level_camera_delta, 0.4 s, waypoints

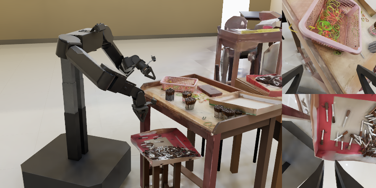R 5 785 1716, 13 99 5, 41 -1 -91, 19. L 85 630 2046, 72 63 -30, -5 -37 -93, 99. Camera 695, 0 34 94, 100 0 0

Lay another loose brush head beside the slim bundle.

R518599474503506498501 L500500500500500500499
